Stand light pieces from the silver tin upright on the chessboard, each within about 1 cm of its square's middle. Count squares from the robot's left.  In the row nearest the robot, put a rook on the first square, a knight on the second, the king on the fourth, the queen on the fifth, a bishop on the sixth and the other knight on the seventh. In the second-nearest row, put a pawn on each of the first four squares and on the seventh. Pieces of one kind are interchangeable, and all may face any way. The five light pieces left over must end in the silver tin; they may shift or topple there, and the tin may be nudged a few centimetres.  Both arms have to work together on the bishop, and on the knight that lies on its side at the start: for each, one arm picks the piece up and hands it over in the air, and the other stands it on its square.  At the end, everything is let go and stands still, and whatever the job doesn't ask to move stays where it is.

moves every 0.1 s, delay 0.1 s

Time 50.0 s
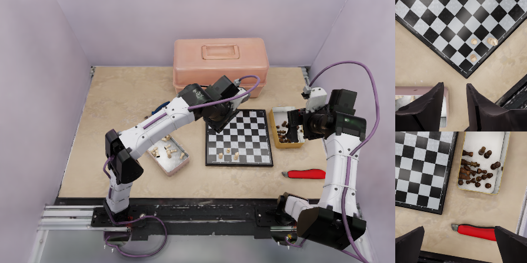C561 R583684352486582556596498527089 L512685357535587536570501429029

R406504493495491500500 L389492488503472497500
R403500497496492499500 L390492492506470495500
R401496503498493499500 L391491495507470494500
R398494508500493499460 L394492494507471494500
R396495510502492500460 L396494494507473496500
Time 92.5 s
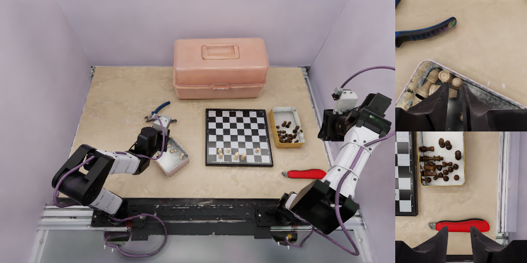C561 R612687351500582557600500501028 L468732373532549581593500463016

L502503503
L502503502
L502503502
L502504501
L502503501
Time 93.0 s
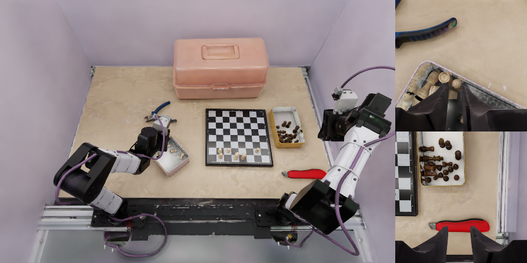C561 R612687351500582557600500501028 L468732373532548581593500463016

L502502501
L502501500
L501501500
hold
hold
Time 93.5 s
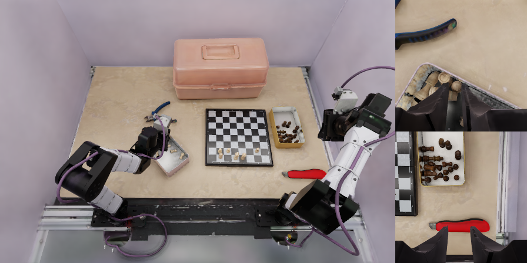C561 R612687351500582557600500501028 L468733373532548581593500463016

L501501499499501500490
L500501499499501500490
L500501499499501500493
hold
hold
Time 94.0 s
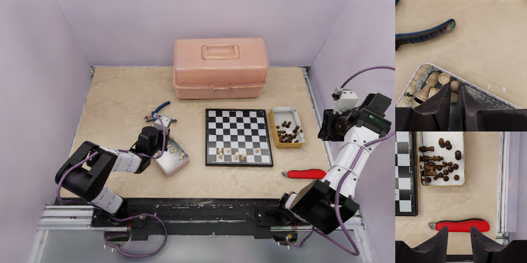C561 R612687351500582557600500501028 L469733373533549581592500462010

hold
L499497498
L499492496
L499481492
L499471489
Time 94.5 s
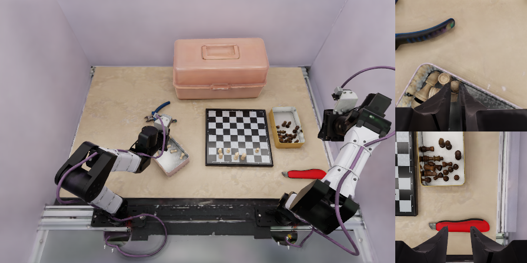C561 R612687351500582557600500501028 L468732372533550580592500461010

L500459488
L501454488
L503459486
L503466484
L521474482497506501490
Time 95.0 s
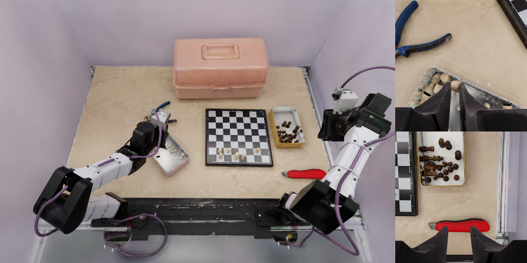C561 R612687351500582557600500501028 L470715369537547580591500459010

L539478481497513502490
L570483479499524501490
L591487478500533501490
L601500477500537501490
L601505477501539501491
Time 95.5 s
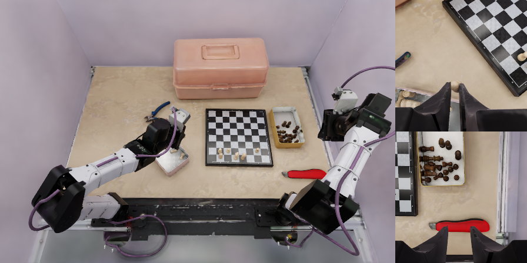C561 R612687351500582557600500501028 L496710362558551564574500433010

L580507482502531499491
L562504488504524496490
L537504495505514494491
L522505499506508494491
L514508502506504494491
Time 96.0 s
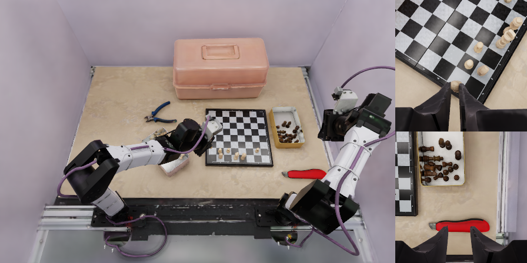C561 R612687351500582557600500501028 L516718356572554543552499414010

L509515502505502495490
L505523500503502496491
L503527498502501498491
L504520498503501497491
L504513499504501496491
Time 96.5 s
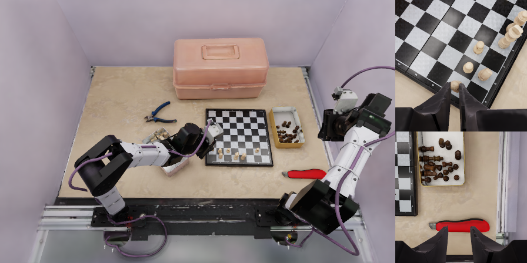C561 R612687351500582557600500501028 L518726357573553542550499414010

L504505500504501496491
L503501499504501496491
L503499499503501497491
L502499498502500498491
L501501497
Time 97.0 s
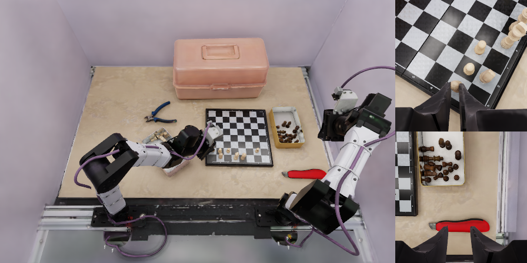C561 R612687351500582557600500501028 L518727357575551543550500413010

L501501497
L500502498
hold
hold
hold
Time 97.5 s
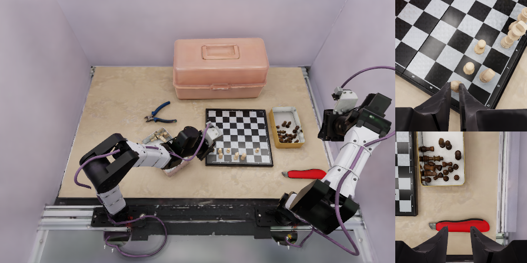C561 R612687351500582557600500501028 L518728357575549544550500413010

hold
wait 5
L499502500
L499504500
L499506500
L500506501
